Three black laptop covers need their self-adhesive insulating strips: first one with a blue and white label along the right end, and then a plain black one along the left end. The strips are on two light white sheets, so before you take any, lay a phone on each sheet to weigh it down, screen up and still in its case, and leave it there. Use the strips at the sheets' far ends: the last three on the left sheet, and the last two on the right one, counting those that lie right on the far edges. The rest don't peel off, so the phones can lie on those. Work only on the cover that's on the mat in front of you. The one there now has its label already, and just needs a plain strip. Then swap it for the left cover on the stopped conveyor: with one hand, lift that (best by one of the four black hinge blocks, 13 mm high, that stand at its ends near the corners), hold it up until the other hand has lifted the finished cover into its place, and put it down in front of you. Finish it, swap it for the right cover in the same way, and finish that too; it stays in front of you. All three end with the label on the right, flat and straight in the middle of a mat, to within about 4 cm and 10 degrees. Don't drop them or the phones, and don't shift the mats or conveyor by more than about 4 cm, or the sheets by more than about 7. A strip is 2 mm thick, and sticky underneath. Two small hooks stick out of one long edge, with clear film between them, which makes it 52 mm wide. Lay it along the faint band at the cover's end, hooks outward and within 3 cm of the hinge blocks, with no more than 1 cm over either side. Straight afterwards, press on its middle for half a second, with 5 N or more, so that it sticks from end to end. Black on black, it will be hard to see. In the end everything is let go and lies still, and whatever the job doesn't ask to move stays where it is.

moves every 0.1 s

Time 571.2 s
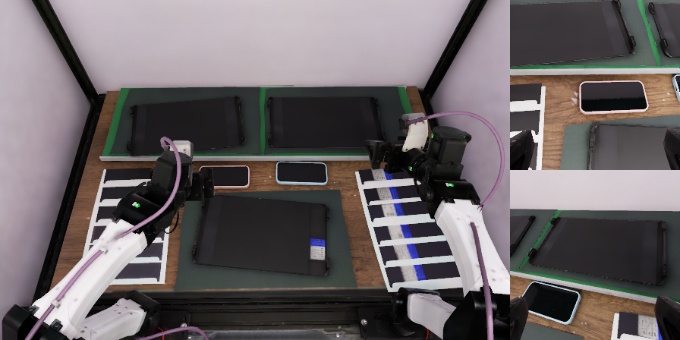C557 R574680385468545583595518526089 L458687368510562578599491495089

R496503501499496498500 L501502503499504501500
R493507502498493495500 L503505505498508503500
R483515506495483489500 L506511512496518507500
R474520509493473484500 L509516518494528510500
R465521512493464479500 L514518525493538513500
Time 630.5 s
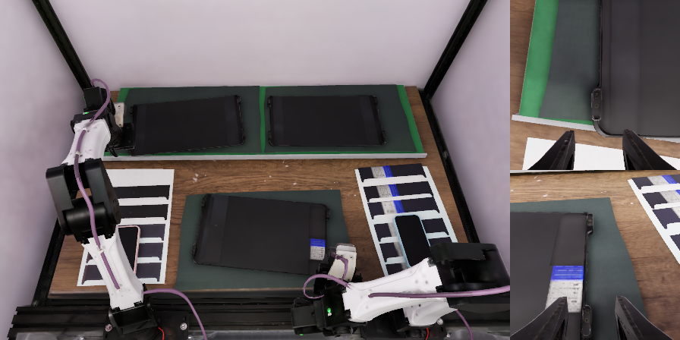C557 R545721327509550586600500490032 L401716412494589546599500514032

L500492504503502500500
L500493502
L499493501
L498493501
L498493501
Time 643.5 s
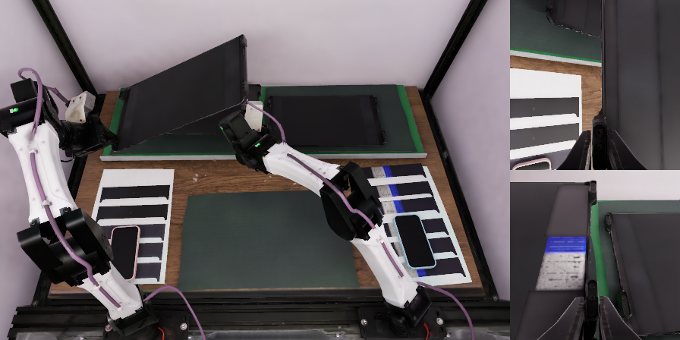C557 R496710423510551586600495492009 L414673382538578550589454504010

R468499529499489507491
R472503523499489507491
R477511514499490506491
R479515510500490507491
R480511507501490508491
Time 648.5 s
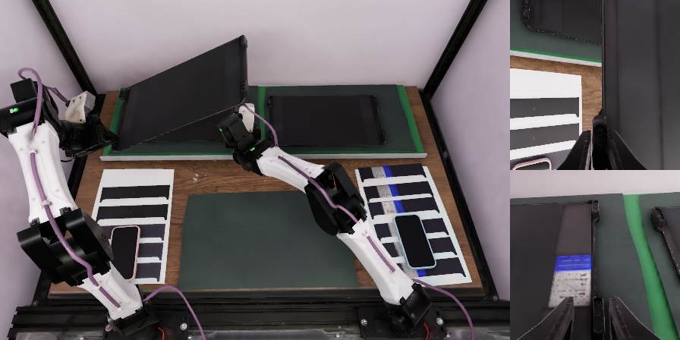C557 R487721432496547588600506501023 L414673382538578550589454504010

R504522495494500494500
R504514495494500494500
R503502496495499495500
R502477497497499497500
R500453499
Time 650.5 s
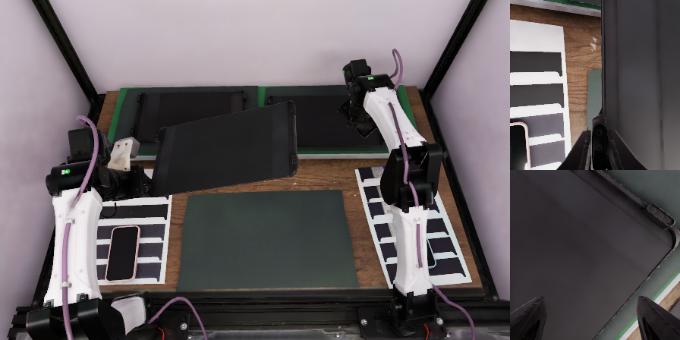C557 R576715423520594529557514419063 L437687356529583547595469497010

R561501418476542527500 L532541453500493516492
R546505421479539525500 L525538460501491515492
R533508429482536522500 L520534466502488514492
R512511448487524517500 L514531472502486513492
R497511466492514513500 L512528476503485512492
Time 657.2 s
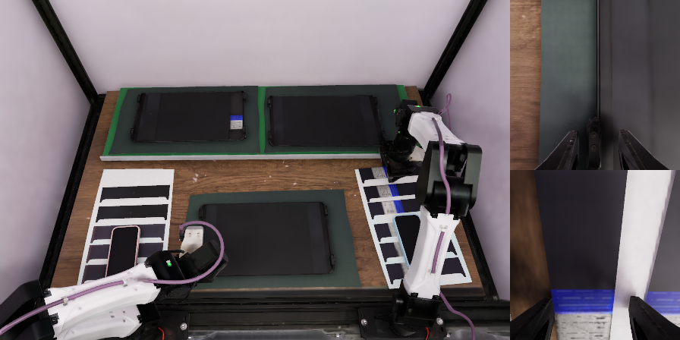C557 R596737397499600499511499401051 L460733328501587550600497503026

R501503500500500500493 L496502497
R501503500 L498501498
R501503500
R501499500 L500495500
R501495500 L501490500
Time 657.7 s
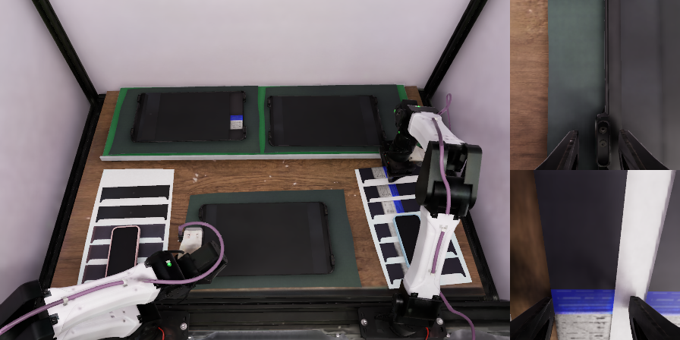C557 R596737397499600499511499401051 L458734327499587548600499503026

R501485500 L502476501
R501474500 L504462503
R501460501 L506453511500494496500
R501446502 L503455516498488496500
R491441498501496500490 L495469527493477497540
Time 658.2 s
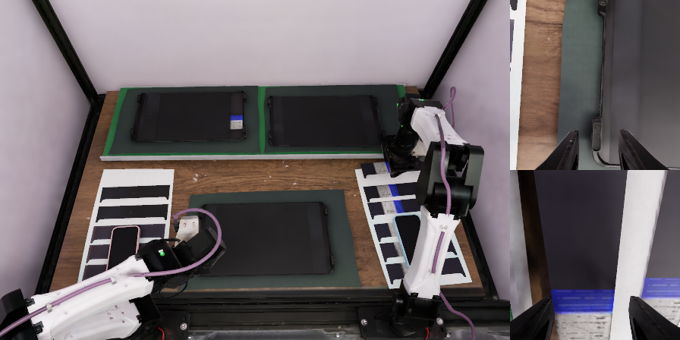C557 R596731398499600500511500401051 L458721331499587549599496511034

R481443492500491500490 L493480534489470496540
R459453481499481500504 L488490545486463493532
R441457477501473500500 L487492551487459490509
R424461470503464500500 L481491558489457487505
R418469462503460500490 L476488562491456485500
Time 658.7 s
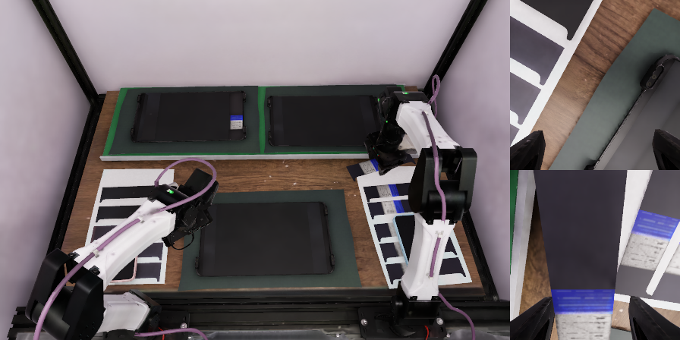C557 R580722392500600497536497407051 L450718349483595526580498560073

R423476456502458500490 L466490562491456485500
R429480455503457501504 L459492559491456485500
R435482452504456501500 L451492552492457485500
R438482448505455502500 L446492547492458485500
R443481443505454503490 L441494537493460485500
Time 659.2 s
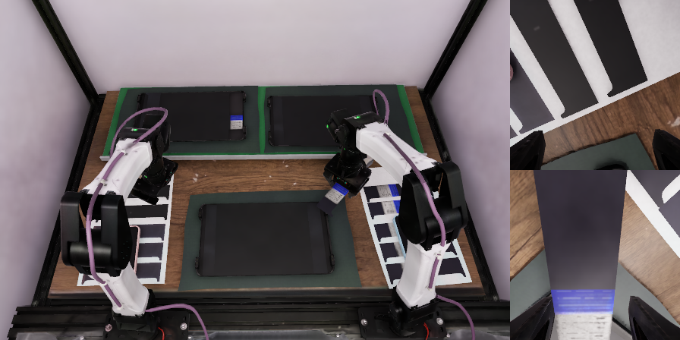C557 R553720370502600494580495440051 L429717374489599508532496595073

R447481440505453503490 L440496531493462486500
R455484439505454503504 L452504520494470488500
R462488439504455503500 L464509514495476490500
R473495451504464503500 L484513506497486492500
R481500464503472503490 L496512504498492495500
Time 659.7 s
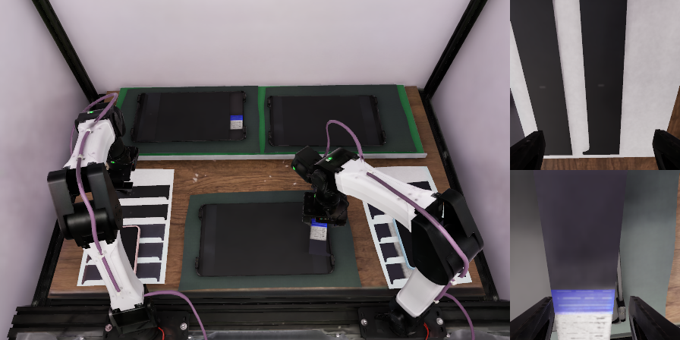C557 R539720346503600496599497490051 L409720380498600498497501600073

R488502483503483503490 L502506504500497497500
R492502494503490503504 L502503505501498498500
R493497500504495504500 L502502505
R494494501503497504500 L502502505
R494492500503498503490 L503502505
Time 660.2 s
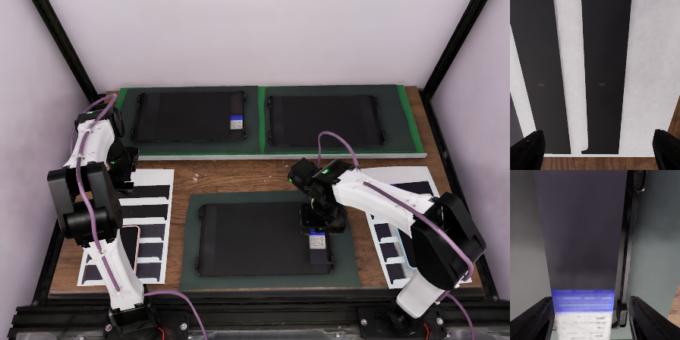C557 R538724344503600496600497500051 L410721380500600498496502600073

R494490500503498503490 L503502505
R495490499502498503504 L502502504
R496490498502498502500 L501501504
R496490498502498502500 L500499503
R497492498502499502490 L500498503
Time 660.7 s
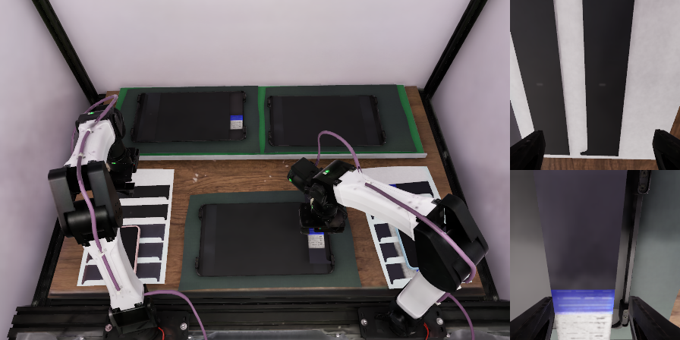C557 R537722344501600498600499501051 L410722381501600498495503600073

R498494499 L499498503
R500497500500500500504 L499498502
L499498502
hold
R500500500499500500490
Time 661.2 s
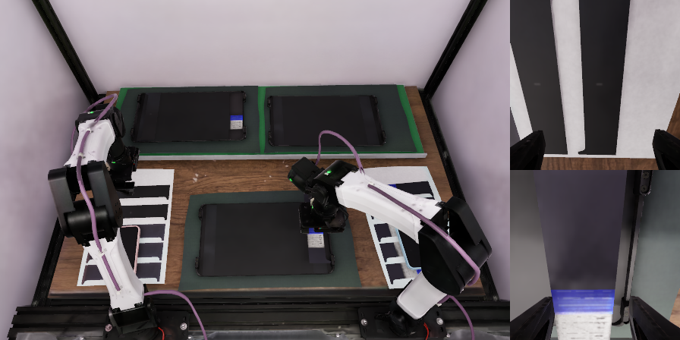C557 R536721344500600500600500502051 L410722381501600498495502600073

hold
R499500501499500500504
hold
hold
R499501501500500500490
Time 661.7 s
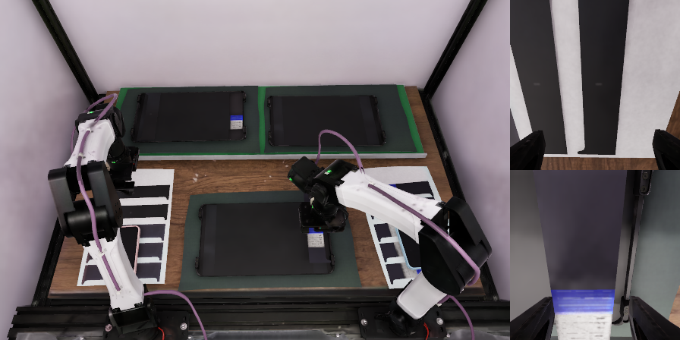C557 R536721344500600500600500502051 L410721381501600499495502600073

hold
R500502500499500500504
R500502500
hold
R499501500500500500490
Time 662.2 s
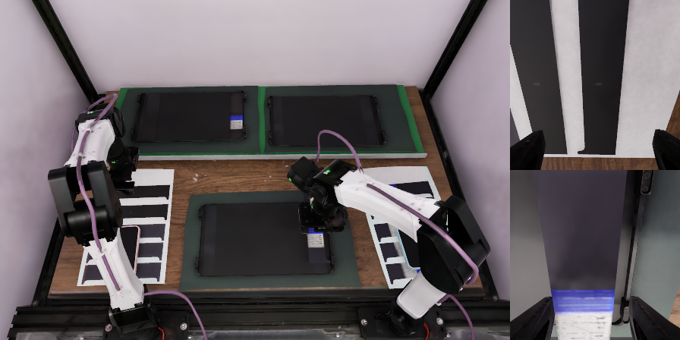C557 R536721344500600499600500502051 L410721381501600499495502600073

hold
R499500500500500500504
R500504500
R500508501
R500518501500500500490
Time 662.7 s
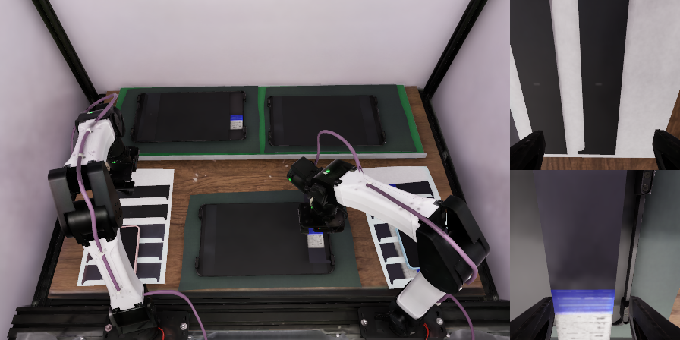C557 R536722344500600499600500502051 L410721381501600499495501600073

R500527501
R500534500500499500504
R501537499
R500530500
R499524501502499501490
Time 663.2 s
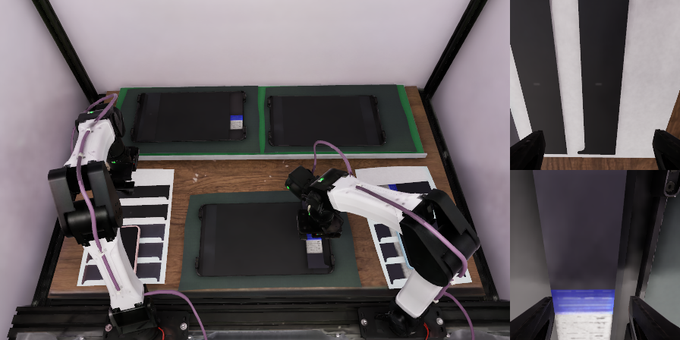C557 R536731344502600497600499503051 L410721381501600499495501600073

R499516501
R500512500501500501504
R502510499
R503509497
R503508496500500500490
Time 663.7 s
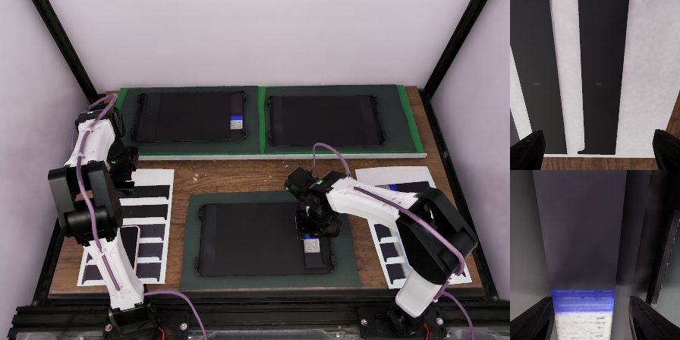C557 R535733345500600499600500503051 L410721381501600499495501600073

R504508495
R504507496499500499514
R504506496499500499507
R503504497499500500505
R502504497
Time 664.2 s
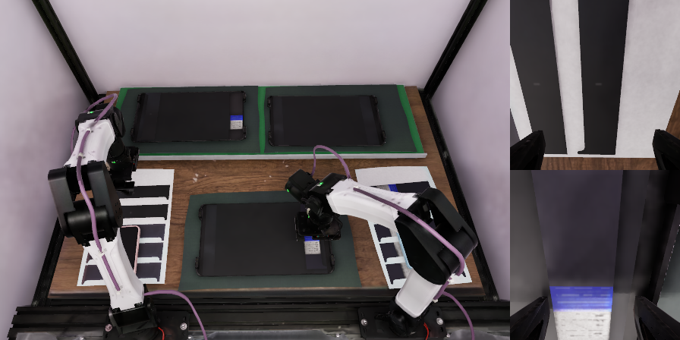C557 R536735344500600499600500503058 L410721381501600499495501600073

R501502499
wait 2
R500491499
R500481499
R500476500
R499472501
R497475503502500501460
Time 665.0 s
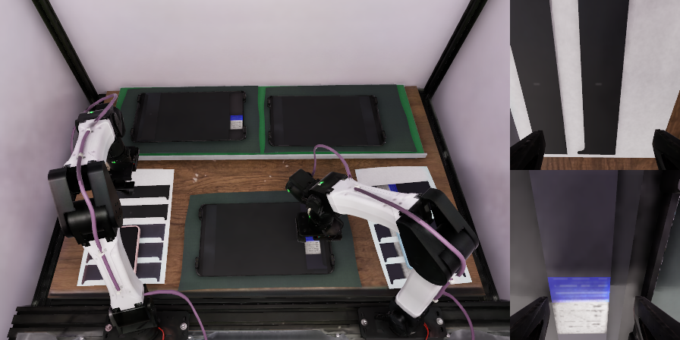C557 R536733343501600497600499503051 L410721381501600499495501600073

R497480503503500501460
R498488502502500501464 L500504500
R498493503502500501488 L500507501
R498499503502500501494 L499517501
R499505502 L499527501499501500500
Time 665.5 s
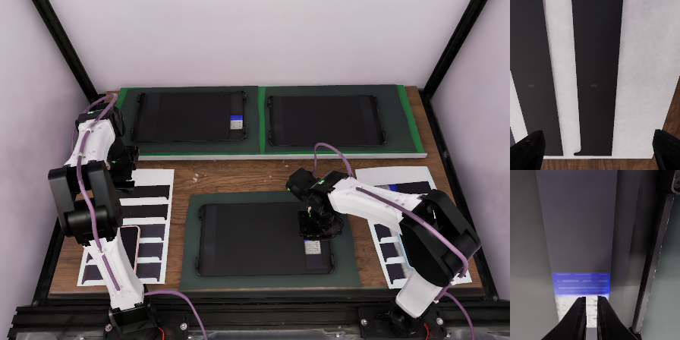C557 R536732343501600497600500503007 L410722383500600500495500600073

R499511502 L499536499
R499514502 L500542496497501499500
R498514503 L500538495
R498515503 L500531496
R498515503 L501522496
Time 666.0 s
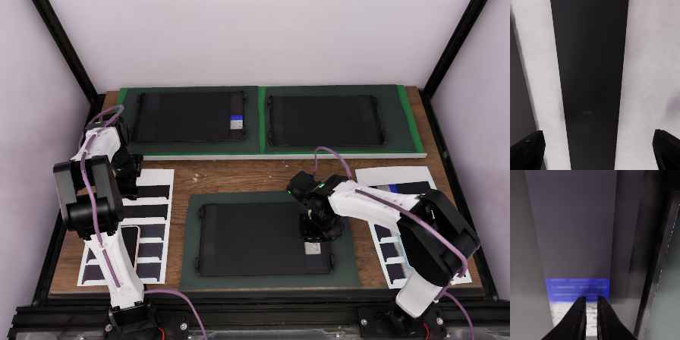C557 R537735343500600498600500503007 L409733384500600499495501600073

R498514503 L501518495
R498514503 L502515493
R498514503 L502514491
R498514503 L502512490497501499500
R498514503 L502511490497501499500
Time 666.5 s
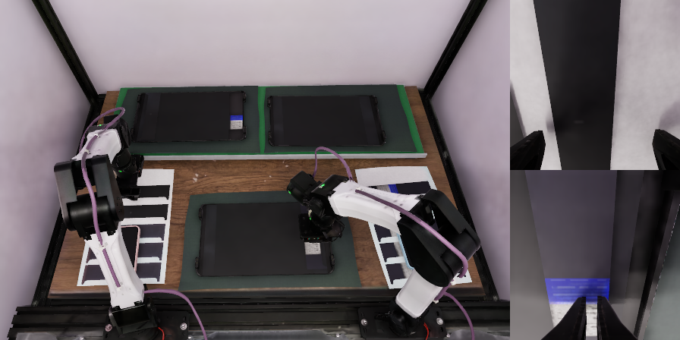C557 R537735343500600498600500503007 L409735385500600502495498600073

R498514503 L502510489497501499500
R498514503 L502510489496501499500
R498514503 L502508490497501500500
R498514503 L502507491497501500500
R498514503 L502506492497501500500
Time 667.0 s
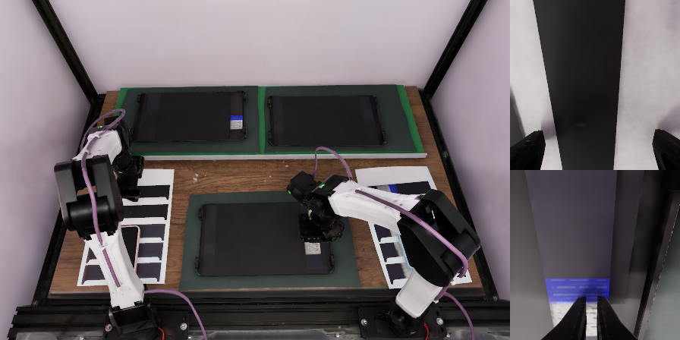C557 R537735343500600498600500503007 L409736384500600501496499600073

R498514503 L502506492497500499500
R498514503 L502506492497500499500
R498514503 L502506492497500499500
R498514503 L502504492497500499500
R498514503 L502502492497500499500
R498514503 L502497492497501500500
R498514503 L502492492
R498514503 L501490492
R498514503 L501488492
R498514503 L501490492
R498514503 L502492491
R498514503 L502495492
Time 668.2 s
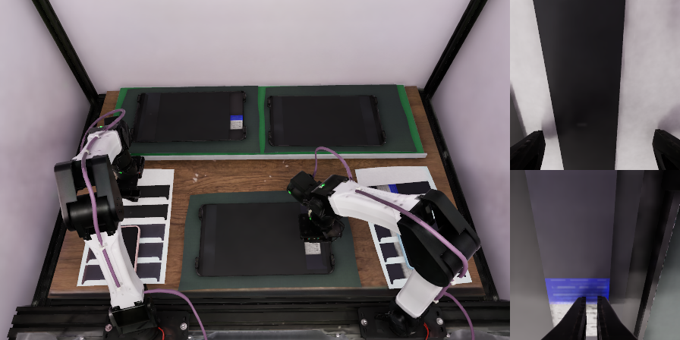C557 R537735343500600498600500503007 L409736384500600501497499600073

R498514503 L502498492
R498514503 L502501492
R498514503 L501504492
R498514503 L501505492
R498514503 L501507492
R498514503 L502507492
R498514503 L502506491497500499500
R498514503 L502506491497500499500
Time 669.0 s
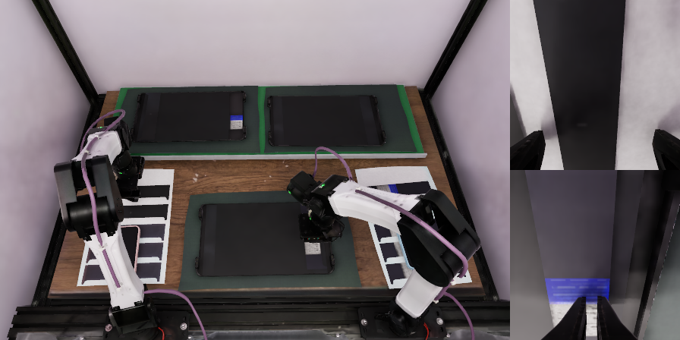C557 R537735343500600498600500503007 L409736384500600502497498600073

R498514503 L502507491496500499500
R498514503 L502506491496500499500
R498514503 L502506491496500499500
R498514503 L501506491497500500500
R498514503 L501506492497500500500
R498514503 L501504492497499500500
R498514503 L502502491497500499500
R498514503 L502497491497500499500
R498514503 L502492492497500499500
R498514503 L501490491497500500500
R498514503 L501488491497500500500
R498514503 L501490491497499500500
R498514503 L502492491497499499500
R498514503 L502496491
R498514503 L501498494
R498514503 L500501496
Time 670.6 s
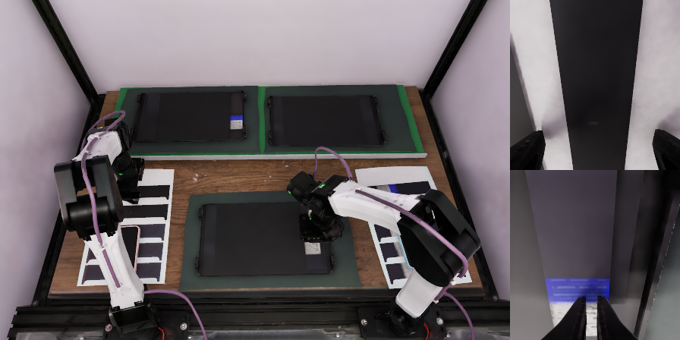C557 R537735343500600498600500503007 L410736382501600499497501600073

R498514503 L500503497
R498514503 L499503499
R498514503 L499505498
R498514503 L500505498
R498514503 L500504498
R498514503 L500504498
R498514503 L500504498
R498514503 L499504498
R498514503 L499504498
R498514503 L500504498
R498514503 L500504498
R498514503 L500504498500499500476
R498514503 L500504497500499500476
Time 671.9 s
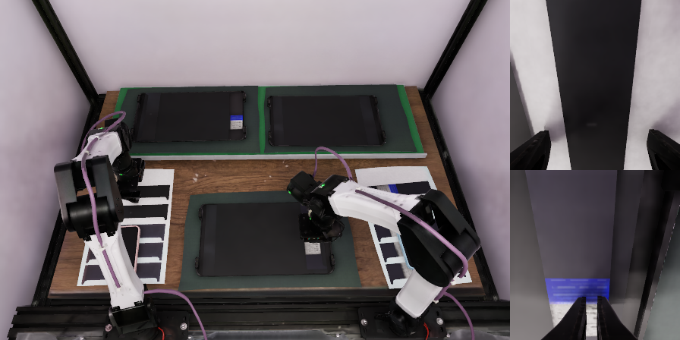C557 R537735343500600498600500503007 L410736382501600500497500600058

R498514503 L500504496499499500484
R498514503 L500503495
R498514503 L500503495
R498514503 L500503495
R498514503 L500503495499499500493
R498514503 L500503495499499500493
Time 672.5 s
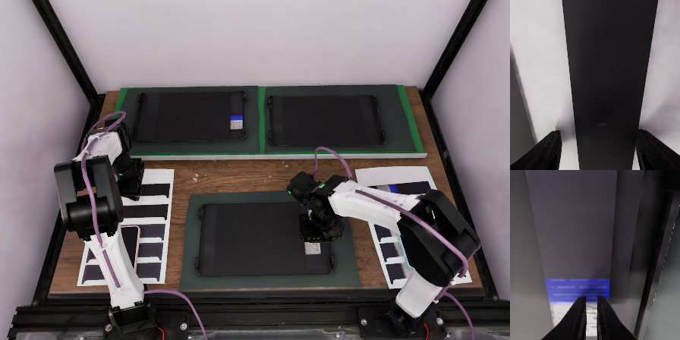C557 R537735343500600498600500503007 L410736382501600500497500600050

R498514503 L500503495499499500494
R498514503 L500503495499499500504
R498514503 L500503495
R498509503 L500499495
R498504503 L500495495
R498490503 L500485495
R498476503 L500474496
R498460503 L500459497
R497444504 L500445498
R498439513503500502500 L509438501502505501500
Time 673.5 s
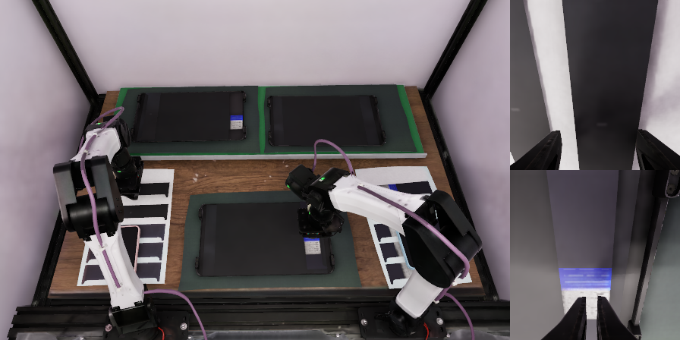C557 R535727344500600498600501504007 L410731381502600496497504600050

R503440518504501502500 L519437498503511501500
R510453536505501503525 L541449489503523501500
R517465551507501504525 L560459484503534501500
R523475567510501504516 L573470477503543501500
R526484575511500504500 L577480468501548501500
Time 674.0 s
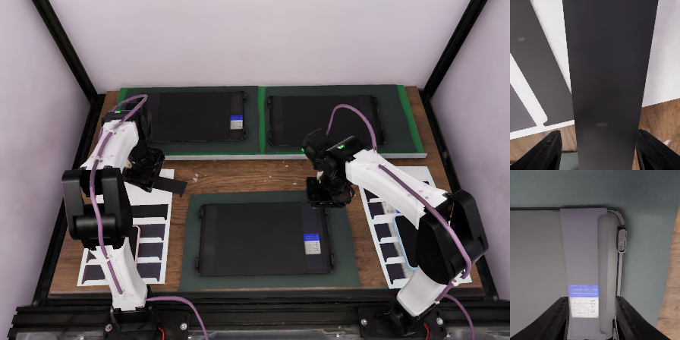C557 R540714361494600506600506500031 L429719378501600498531501595050

R529488579513498504500 L573487460501551501500
R531486582516497504500 L568488458502552500500
R537483582518497503500 L562488454503553500500
R541481581519497502500 L559486454504553499500
R547482577519497500500 L553488451505553498500
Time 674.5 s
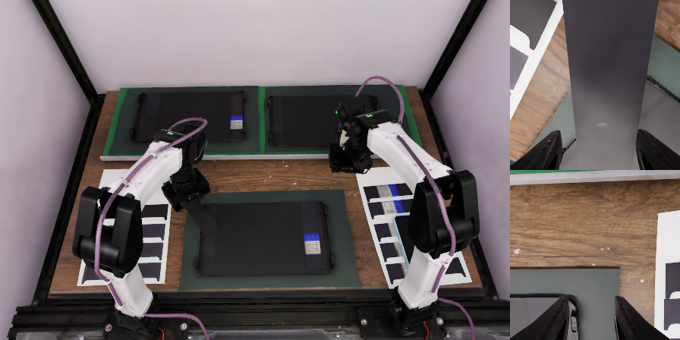C557 R556714388492598520600508498031 L456718359499600495584504555050

R552482574519497499500 L548489450504552498500
R557482569519497497500 L535496456504545498500
R561480566520497496500 L527500465504537498500
R564481561520498495500 L515506479503524498500
R565481557519498494500 L509509492504514498500
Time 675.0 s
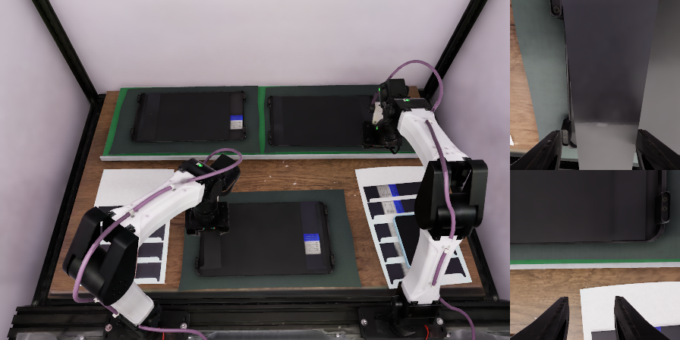C557 R581713408496594535600505498031 L468721342497600495600504507050

R555487549517498494500 L505504501504507497500
R544493542515497494500 L505499504505504497500
R525497531512497496500 L505494505504502497500
R513499524510497497500 L504493504504501498500
R503495519509498499500 L503493502503501498500
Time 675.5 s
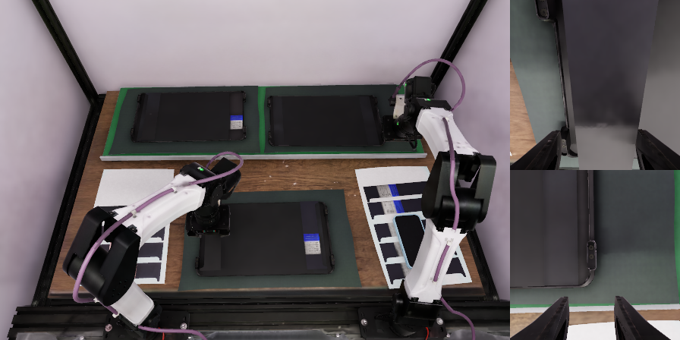C557 R596716417500590544600500498031 L468723342497600496600503504050

R501494514507498500500 L503493502503500498500
R500495511505499500500 L503493502503500498500
R500494509504499500500 L502494502503500498500
R500495508504500500500 L501496501
R501495508504500500500 L501498501
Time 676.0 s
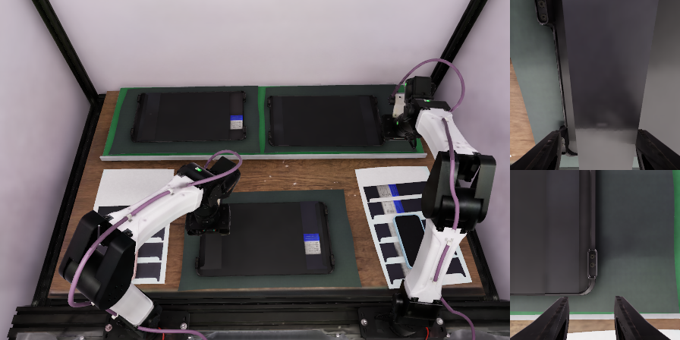C557 R595715419500589546600500500031 L469721342500600499600501503050

R501495507503500500500
R500496505
R500498503
R500497503
R500496503
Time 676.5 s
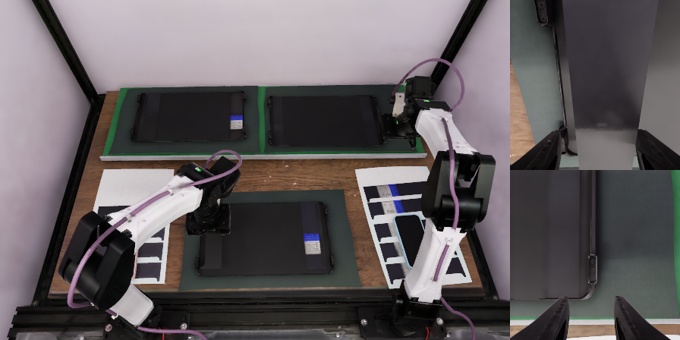C557 R595715420500588547600500500031 L469721342500600499600500503050

R500496503
R500496503
R501496502
R501496502
R500497501
R500498501
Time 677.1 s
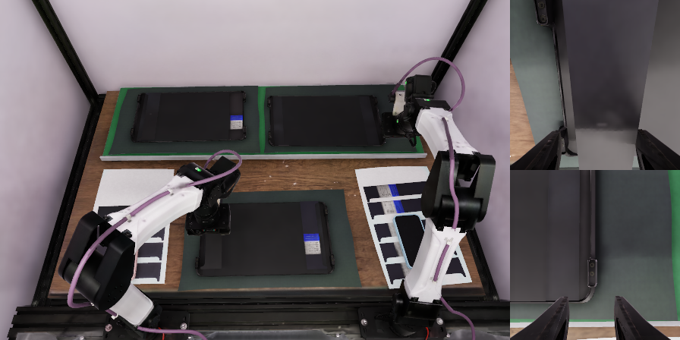C557 R595714421500588548600500500031 L469721342500600499600500503050

hold
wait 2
L500505501
L501509502
L502519503
L502529504499501501500
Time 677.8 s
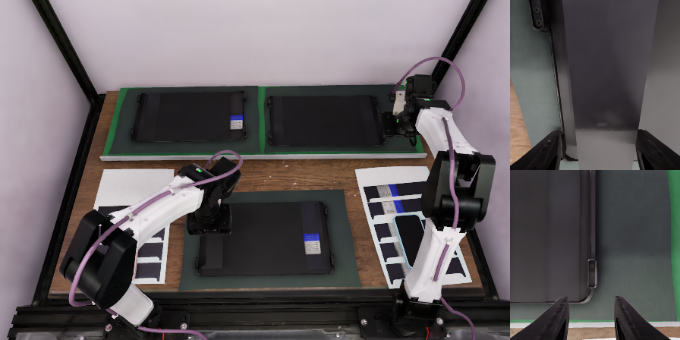C557 R595714421500587548600500500031 L469723343500600500600500503050

L501534503
L502533504
L502526504
L503520504
L503514504
